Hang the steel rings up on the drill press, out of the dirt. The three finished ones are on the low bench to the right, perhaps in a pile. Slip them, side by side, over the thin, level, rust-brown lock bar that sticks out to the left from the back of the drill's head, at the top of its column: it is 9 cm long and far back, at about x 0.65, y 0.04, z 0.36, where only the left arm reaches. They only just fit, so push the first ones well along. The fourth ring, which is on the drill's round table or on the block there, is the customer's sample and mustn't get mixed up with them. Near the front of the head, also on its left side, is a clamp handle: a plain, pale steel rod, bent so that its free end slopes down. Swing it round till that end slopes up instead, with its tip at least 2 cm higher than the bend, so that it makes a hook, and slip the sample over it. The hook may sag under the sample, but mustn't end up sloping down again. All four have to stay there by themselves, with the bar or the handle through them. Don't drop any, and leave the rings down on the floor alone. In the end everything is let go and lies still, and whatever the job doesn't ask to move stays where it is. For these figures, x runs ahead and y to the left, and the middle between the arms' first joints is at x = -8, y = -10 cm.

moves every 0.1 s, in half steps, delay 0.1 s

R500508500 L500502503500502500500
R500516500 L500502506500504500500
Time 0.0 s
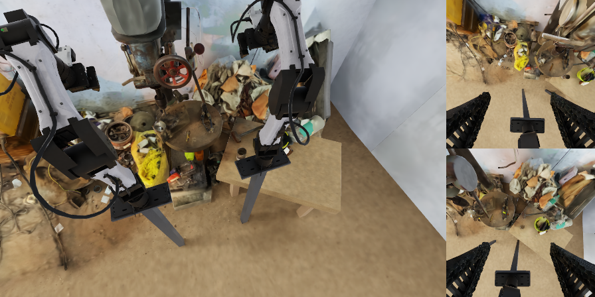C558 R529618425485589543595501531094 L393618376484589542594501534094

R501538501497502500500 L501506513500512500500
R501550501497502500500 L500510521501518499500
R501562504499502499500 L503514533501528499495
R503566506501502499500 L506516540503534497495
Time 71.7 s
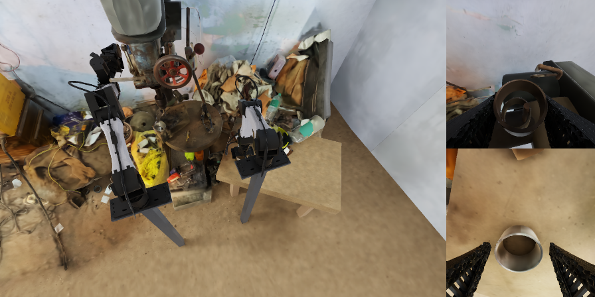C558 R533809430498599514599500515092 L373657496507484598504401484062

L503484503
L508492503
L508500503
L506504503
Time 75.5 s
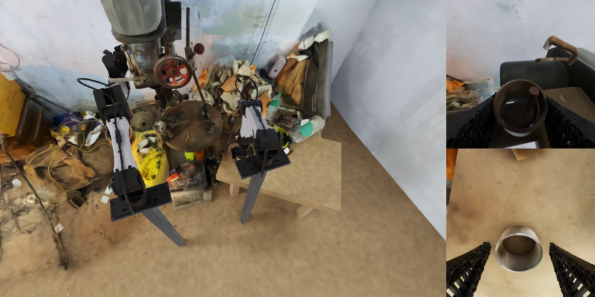C558 R533809430497599514599500515092 L389658500513486598502401486062

L522504507493506498490
L521504505493506498490
L521504505493506498490
L518504505493506498490
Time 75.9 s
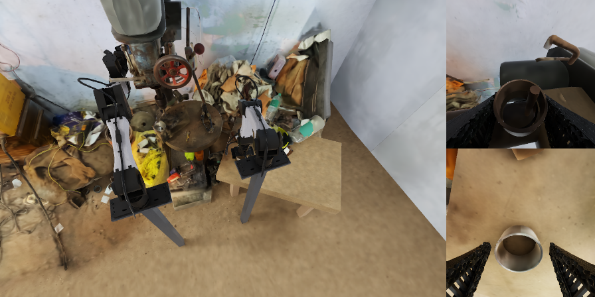C558 R533809430497599514599500515092 L390658500513486598502401486062

L517504504493506498490
L514504504493506498490
L511504503496504498490
L507504502
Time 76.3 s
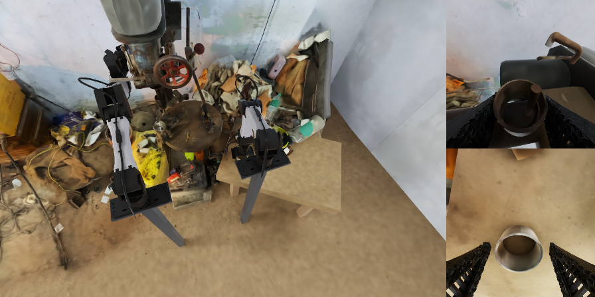C558 R533809430497599514599500515092 L391658501514487598502401487062

L506504500
L503502500
L503504500
L503502500
L503502500
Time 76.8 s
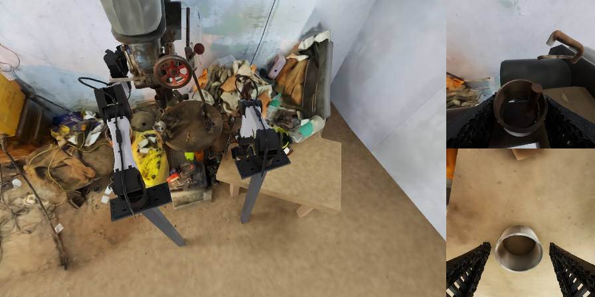C558 R533809430498599514599500515092 L391658501514488598501401488062

hold
hold
hold
R501500499500500500460 L500502500500502500533
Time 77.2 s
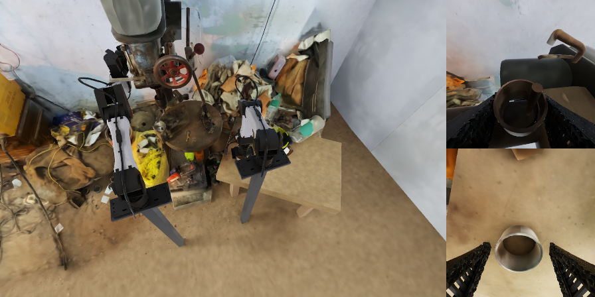C558 R533809430498599514599500515092 L391658501515488598501401488062

R500500500500500500460 L500502500500502500533
R500500500500500500460 L500502500500500500528
R500500500500500500460 L493496498
R501500499500500500460 L487492498506496500500
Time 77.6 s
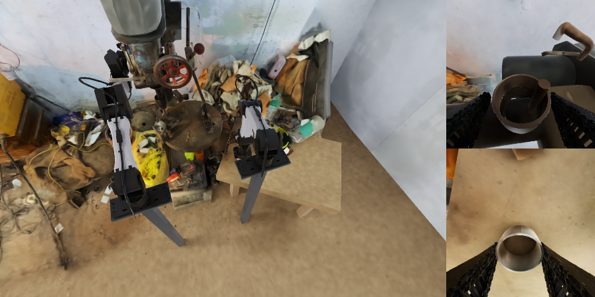C558 R533809430497599514599501515062 L393660501517490598501400490093

R501500499500500500460 L487492498506496500500
L487492498506496500500
R498484521503500500490 L483492496504494499500
R495468539508500500490 L480494496504494499500
R497454538508500500490 L473494494503494500500
R497442538508500500490 L465494491503492500500
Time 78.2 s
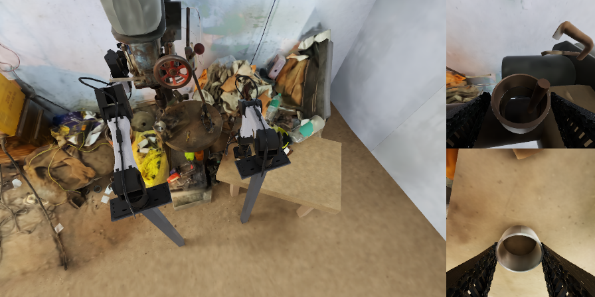C558 R533808430497599513599501515062 L393660501517490598501401490093

R497426535508500500490 L447496489503490500500
R495416534510500502490 L429496484503488500500
R487406528514500504490 L416496482503486500500
R479404524517500504490 L415496480504484502500
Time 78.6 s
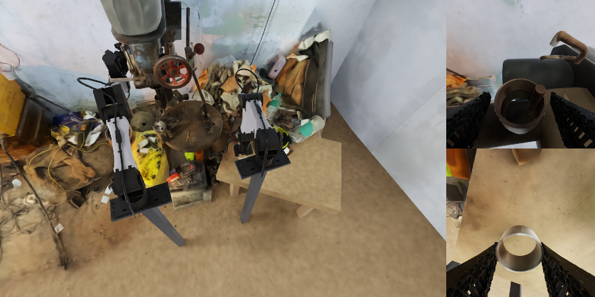C558 R533799427498599510599501515062 L389660500515490598501401490093

R476416524518500505490 L430494482504486502500
R466418522519500507490 L443496482503490500500
R461418519524502508490 L449496482503490500500
R457410515524502508490 L446498479503490500500
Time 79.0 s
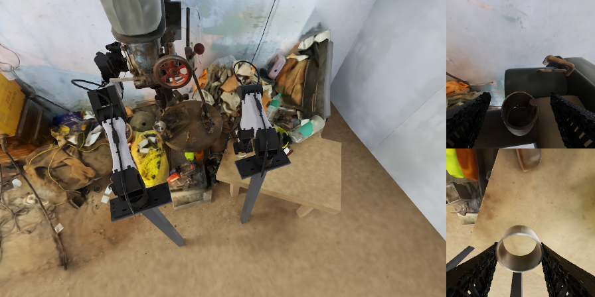C558 R531787424497599512599501516062 L380659498510490599501401490093

R462430524522502510490 L453500481501492501500
R462430529524504511490 L462506467497496500500
R459424529525504513490 L473512455493500498500
R451410514525504513490 L480510445492504497500
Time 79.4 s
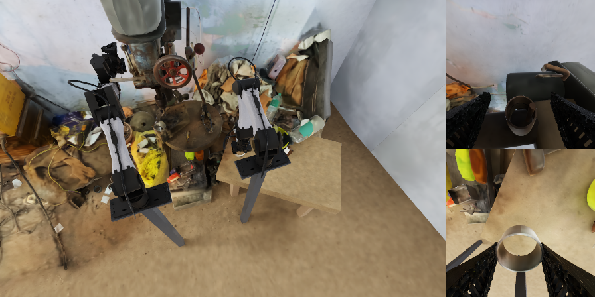C558 R527777420495598517599502517062 L375662496507492599501400492093

R456428520521502511490 L485478457
R456428523522504512490 L496464447501510501500
R458424522522504512490 L509470435497516500500
R453408508522504512490 L520486420492520497500
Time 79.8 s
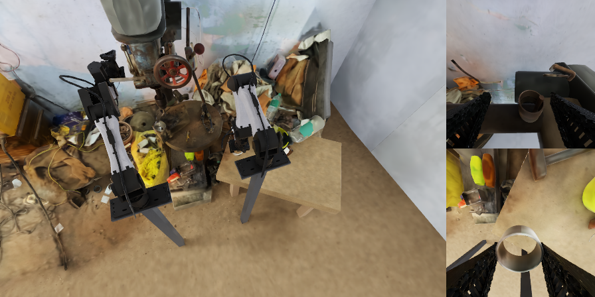C558 R523767417493597521598504517062 L374667489510499600497400499093

R458428513521504511490 L513482437496516498500
R458428516522504512490 L513488434496518498500
R460424515522506512490 L519496429492520497500
R456410505522506512490 L524506416488524495500
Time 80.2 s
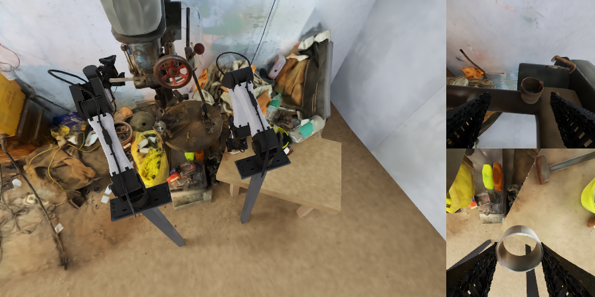C558 R518757413489596525598506518062 L377669479518505598494400506093

R461426514521504511490 L516494434493518498500
R462428518522506510490 L515494433493518498500
R462424515522508510490 L522504426489520499500
R459410502522506510490 L529516412485524498500
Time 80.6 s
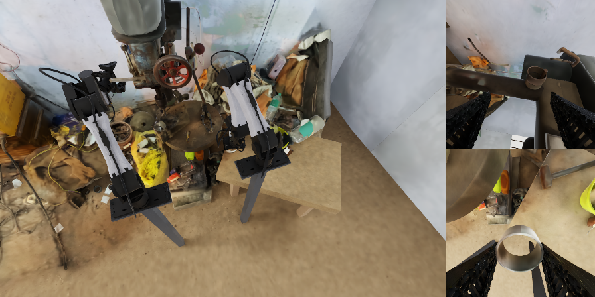C558 R513746409486595529598509519062 L380671470526511596490401513093

R464430508519506509490 L519510432489520499500
R463434509521508511490 L521516427485520498500
R460432506519508512490 L527526419482522495500
R455420498519506512490 L534536407478524493500
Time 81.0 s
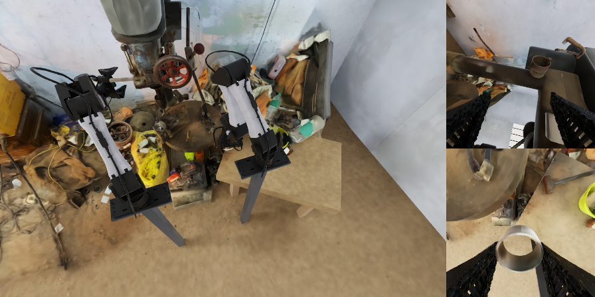C558 R508736406483593534597511520062 L383672460535515593490402519093

R445416499522506515490 L536534403476526492500
R446424494519508515490 L539536400475528493500
R454434488514508512490 L543534399474528492500
R454438488514508512490 L549536396475528490500
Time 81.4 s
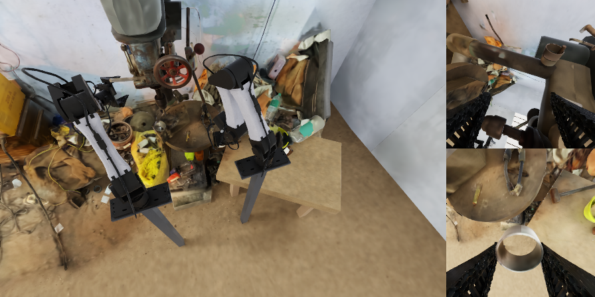C558 R498724404474587541595517524062 L387676449544523587490405530093

R448438493515508514490 L554540392474530489500
R448444493513508515490 L555542394474528486500
R439446495516508518490 L558540391472528484500
R433448501516508521490 L562538387472528484500
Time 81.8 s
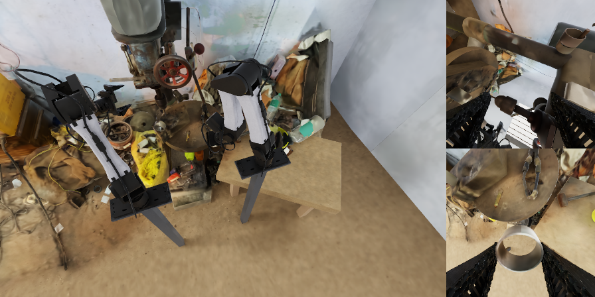C558 R490716399467583544594522527062 L392680437554531578492409541093

R428448503517506522490 L564534389472528484500
R413446511520506528490 L569530389473528482500
R397444517522504534490 L574528388471526480500
R389442520522504537490 L575524386473526479500
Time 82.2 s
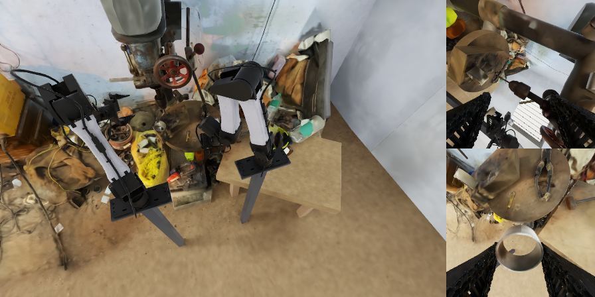C558 R482712395462580547592526530062 L398685426563538568496414551093

R381446524523502541490 L578518386473524479500
R378450524522502542490 L581514389473524479500
R377452522523500544490 L582512391471522477500
R398450522521502541490 L565504411477516480500
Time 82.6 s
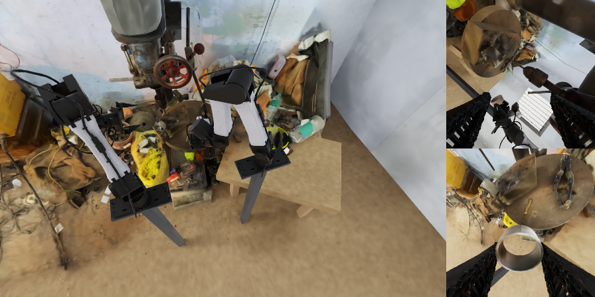C558 R469710395452572550587534535062 L406689415571542556500420560093

R393446521522502542490 L568504411477516480500
R391444520520502544490 L570504410475518482500
R387444518520500544490 L573506407473518482500
R400444518519500542490 L567504416474516483500
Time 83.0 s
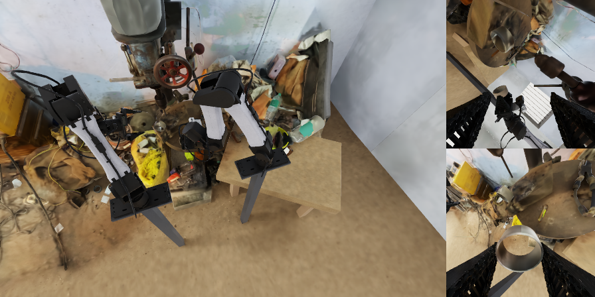C558 R457709395443564552582541540062 L412691407576542549501423564093

R413446517516502539490 L565502423474514483500
R423448516517502536490 L560500429475514485500
R429450513514502533490 L556498433477512486500
R434450511515502532490 L550496436478510485500
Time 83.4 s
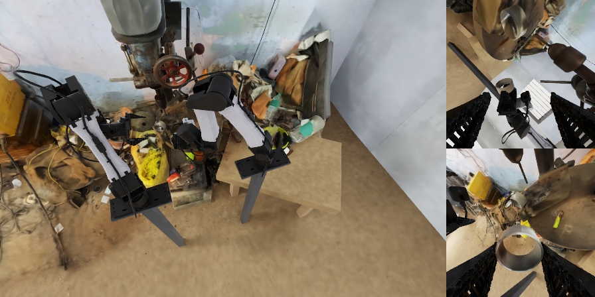C558 R448707395437556553577547543062 L417693401580543542504427568093

R441452513513502529490 L547494439478508485500
R446454511514502528490 L544492444478508485500
R447454513513502526490 L542490446478508485500
R447454510513502526490 L544490447478508485500
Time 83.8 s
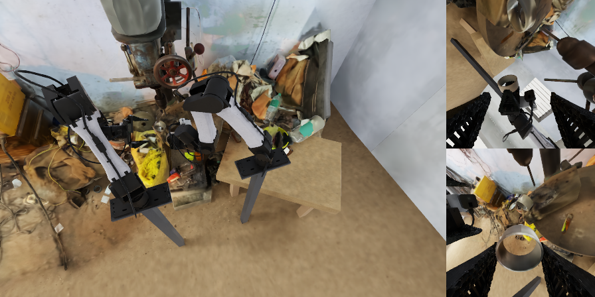C558 R444706395434552553575550544062 L419694398581544539505429570093

R447454510513500526490 L544492444478508485500
R454456509511502525490 L542492446480506483500
R461458511512502522490 L539490451481506485500
R466460510510502520490 L535488455481504485500
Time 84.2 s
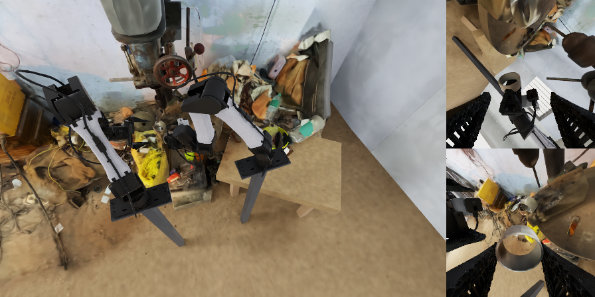C558 R441705395432550554573552545062 L421695396582544537506430571093

R467460511510502520490 L533488456481504485500
R467460511510502520490 L533488456481504485500
R468460510510502520490 L533488456481504485500
R471462507510502518490 L530486462482502486500
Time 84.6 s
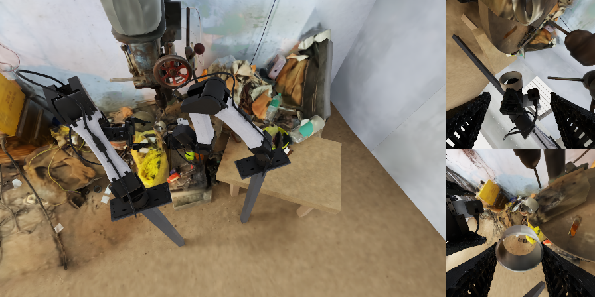C558 R440705396431548554572552545062 L422695395583544535506430572093

R480468505508502515490 L521486473485502489500
R488480505505500509490 L512488484490500492500
R496490504 L508492490492500494500
L503496494496500496500
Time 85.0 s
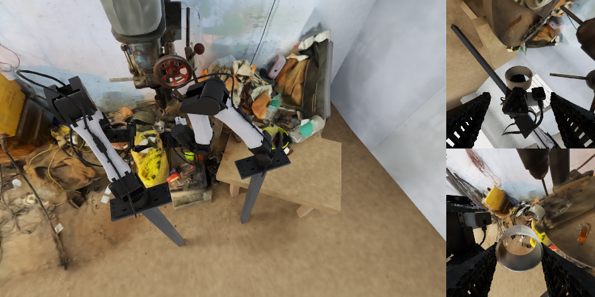C558 R437701396428541556569555547062 L425694391585542532504434575093

L503498497
hold
hold
hold
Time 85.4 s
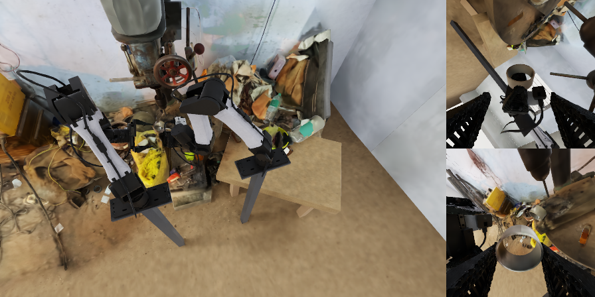C558 R437700396428540556568556548062 L425693390585542531504435576093

L503502503
L505504506
L518510511
L526516517
L536522524504498499500
L535522533508498500500
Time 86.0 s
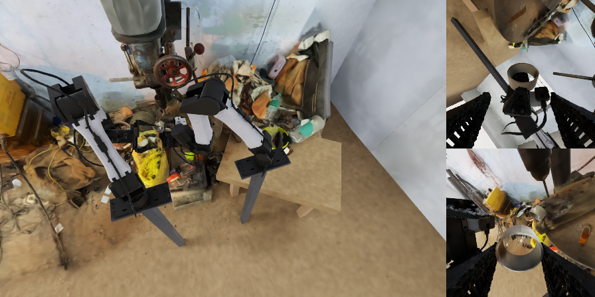C558 R437700396428540556568556548062 L429694390586542528506437577093

L520516534508496500500
L518514535508494500500
L515514535508492500500
L520516531507492499500
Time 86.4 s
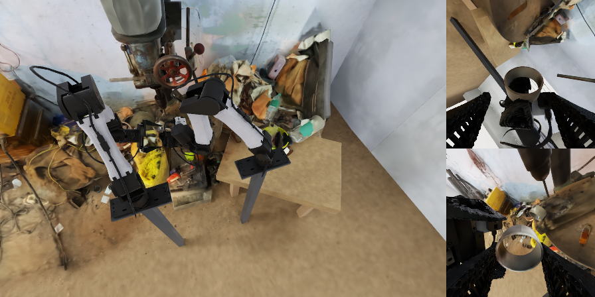C558 R437700396428540556568556548062 L434697392586543527507437577093

L511508530507492499500
L507504532510492499500
L504504531510494499500
L509504527510494499500
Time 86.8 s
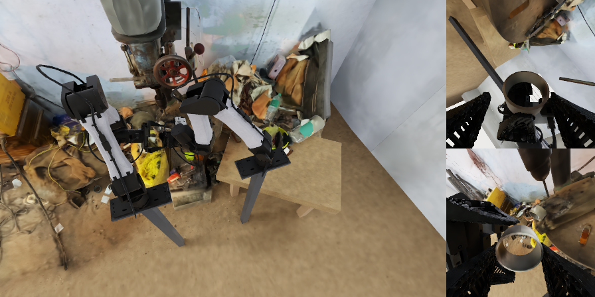C558 R437700396428540556568556548062 L438699393586543528506437578093

L511502527510496499500
L507502523509494498500
L504500526509496498500
L502500526509494498500
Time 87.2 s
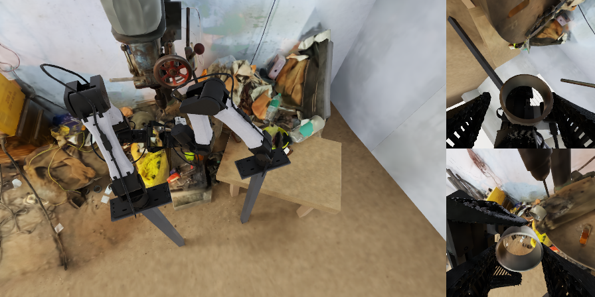C558 R436700396428540556568556548062 L440701394586543528507437578093

L502498523509496498500
L502498520509496498500
L499498517509496498500
L496498517509496498500
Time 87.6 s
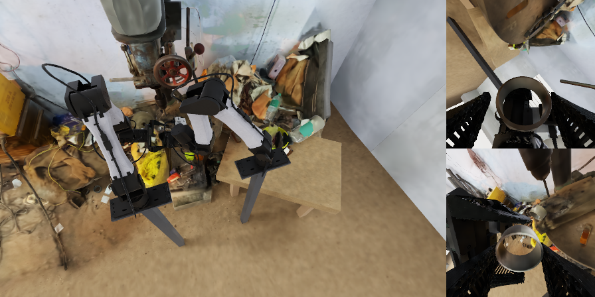C558 R436700396428540556568556548062 L440701395586543528506437577093

L498496515509496498500
L498496515509496498500
L496498514507498499500
L498498513507498499500
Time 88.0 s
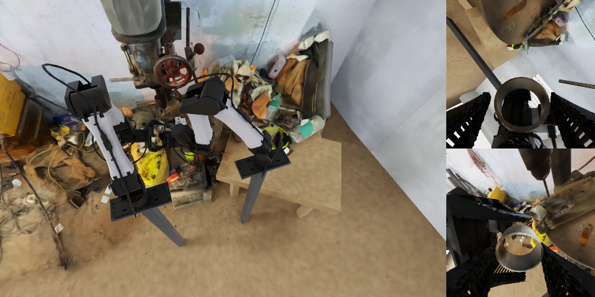C558 R436700396428540556568556548062 L440701395586542530505436577093

L498498510
L498500507
hold
hold
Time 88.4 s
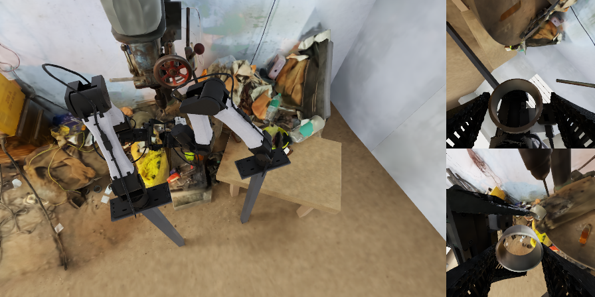C558 R437700396428541556568555548062 L440700397586541532504434575093

hold
hold
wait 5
L500502497497500500460
L500502497497500500460
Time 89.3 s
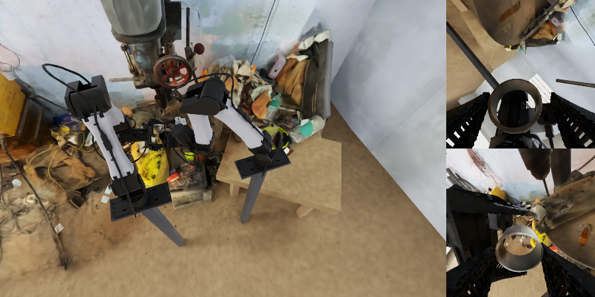C558 R437700396428541556568555548062 L440700397586541532504433575084

L500502497497500500460
R500504497 L500498500500500497460
R500504497 L500498500500500497460
R500504497 L500498500500500497460
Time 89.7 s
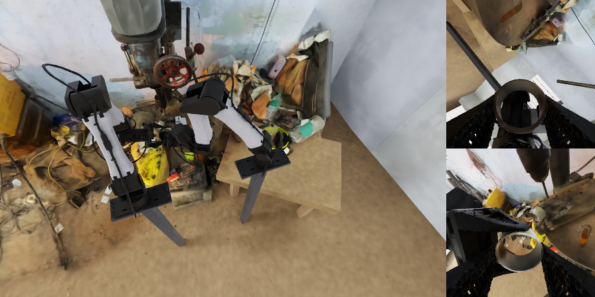C558 R437700397428540557568556547062 L440701397585542532505434575062

R501504499499500499521
R501504499499500499521
R501504499499500499519
hold
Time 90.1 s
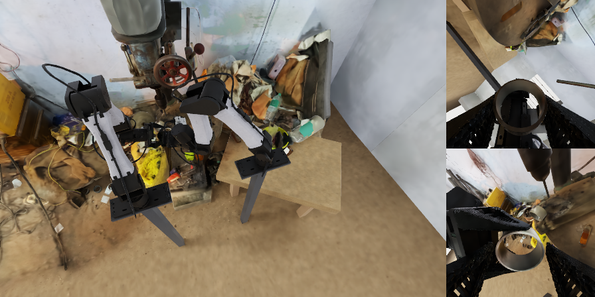C558 R436700396428540556568556548081 L440701397585541532504434575062

hold
hold
R504498499 L496502504
R507494496 L494504505
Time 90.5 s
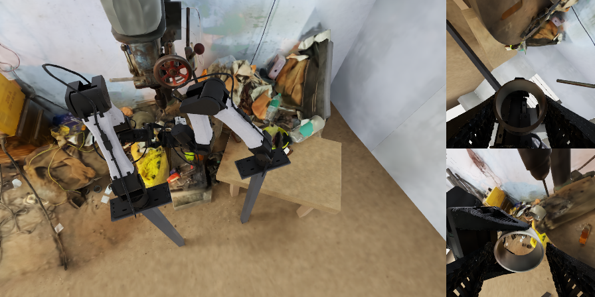C558 R437701396428541556568555548081 L440700396586541531504434575062

R518488490 L485510511
R528480483 L480514513
R538470476 L466516522503498503490
R538450474504500504500 L455514527503496503490
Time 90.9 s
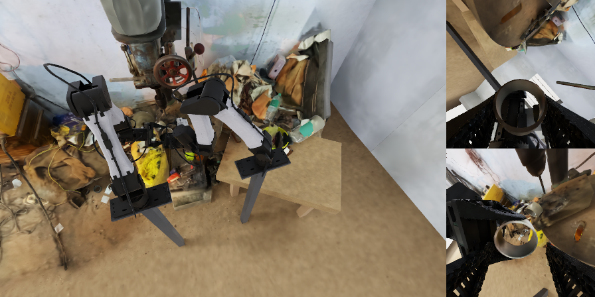C558 R440702395429544555570553548081 L439702399586541531504434575062

R525448483511498501500 L443498538508488506490
R517458495514498495500 L437484546515482508490
R510468502519498491500 L441478542515480508490
R511480506521496484505 L435466556521478511490
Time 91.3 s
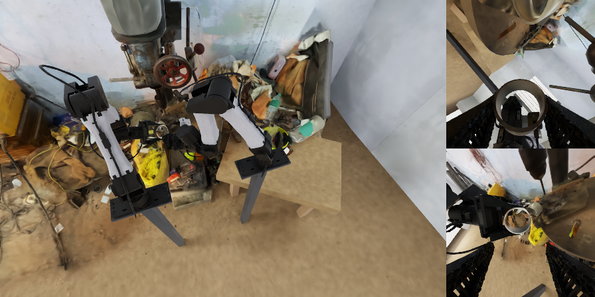C558 R443698392428543554569552551081 L431703403584541536501432573063

R510486508525492480505 L428454570528474513490
R508486509527490479500 L422442578532472514490
R504486513530490476500 L416430586537470517490
R498484515530488476500 L416426586537470517490
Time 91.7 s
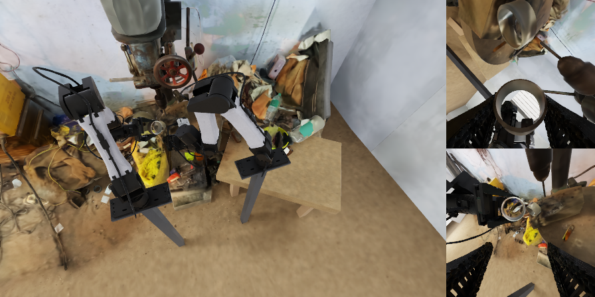C558 R444699391429546554571540558085 L424701410578541547496428569063

R493480517530488476500 L419428584537470517490
R486478521529488479507 L418428582536470519490
R483474523531488480507 L415426582537468520490
R483476523531486480500 L412422582537468520490
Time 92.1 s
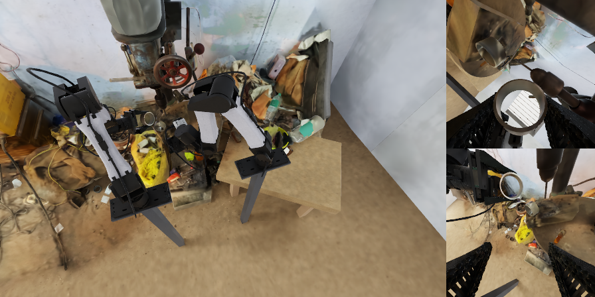C558 R444700392432549554570524567090 L415696419570537560490421560063

R485478522531486478500 L408418586540464523490
R485480522531486478500 L403414590540462526490
R483480520528484477500 L402414591541462528490
R483480520528484477500 L400410595541460528490
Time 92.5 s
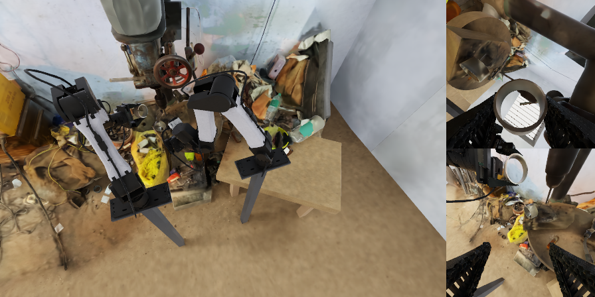C558 R443701394434551555567507574092 L407691427562533571487415551063

R485482522528484477500 L396410597543458526490
R482480519527484479500 L398416592541458525490
R482482519528482477500 L398422590540456523490
R484484518527482476500 L399424588540456523490
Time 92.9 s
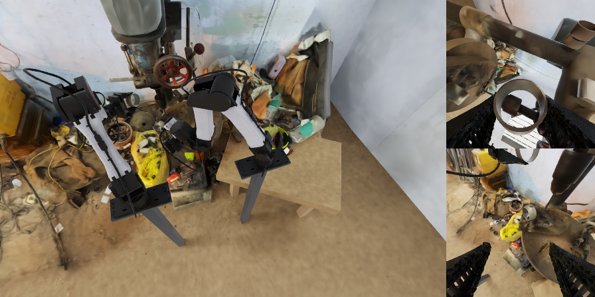C558 R442702396436553556561490579092 L398683438551527582487408538063

R484484518525482477500 L401422587540456523490
R484486518525482477500 L402414588543454523490
R484486518527480476500 L405408589544454525490
R484488518524480476500 L411406583544454522490
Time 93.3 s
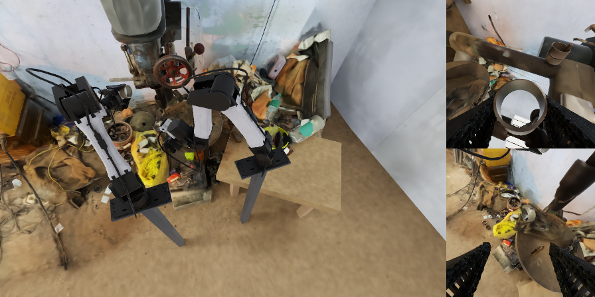C558 R441702398438555556551474582092 L388680449538521590488404527063

R484490518525480474500 L415402585544454522490
R484492518524480473500 L423400588546456521490
R485494516524480476500 L432400583546458521490
R486496518524480473500 L438398583544460519490
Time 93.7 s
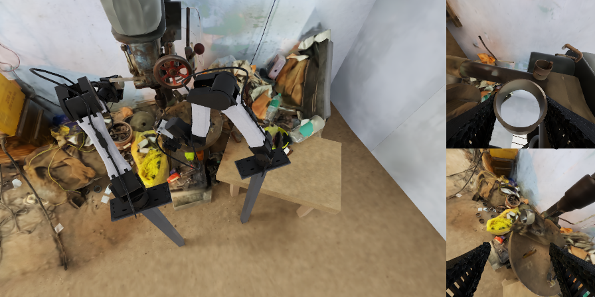C558 R439702400440557557539459582092 L379675460525513596492402516063

R489500518524478470500 L439398585546460518490
R488502516521480473500 L444402572542462516490
R488504516523478471500 L454404574540466515490
R489508518524476467500 L461408576538470512490
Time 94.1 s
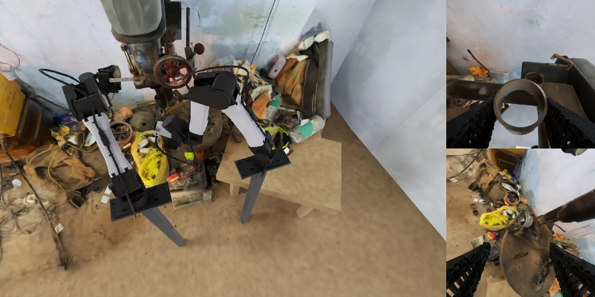C558 R438702402442558557526447581092 L374670472515505599497400506063

R491510514518480473500 L466414563533472510490
R494512514518480473500 L477430558527476506490
R495512512517482474500 L485442552521480502490
R492510512517482474500 L486446553520482501490
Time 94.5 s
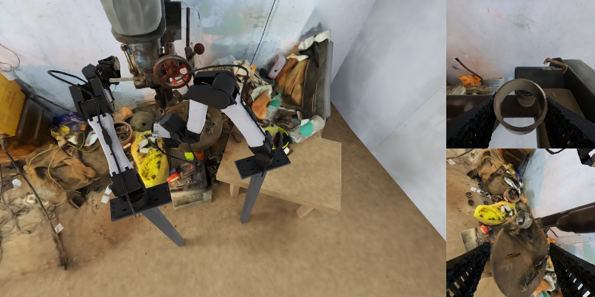C558 R437703404444560557511437577092 L374665482512498599501400498063

R494508511514486479500 L485450540517482501490
R494506511512488484500 L484450533517482501490
R497508508511490485500 L483448529518482500490
R495508510508492488500 L482446527520482501490
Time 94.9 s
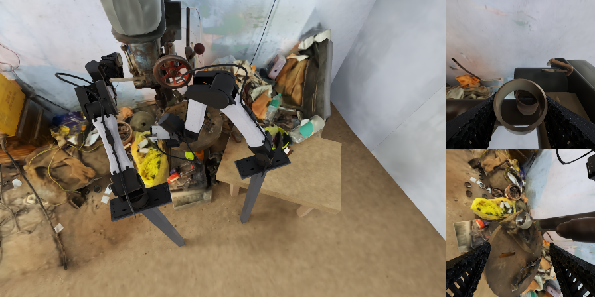C558 R436703405446562557499432573092 L375665488513499599501400498063

R495504510506492489500 L483446526520482501490
R494502511508492490500 L485446525520484501490
R495502510506494492500 L483444520520484501490
R494502508506494492500 L484444518520484501490
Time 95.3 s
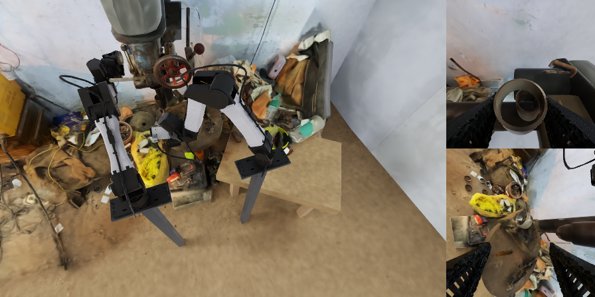C558 R436704405447562557493429571092 L375665491513499599501400499063

R494504508506494492500 L485444519520484501490
R494504508505496493500 L484444518521482502490
R495504507 L484444512521482502490
R495502507 L483446508521482502490
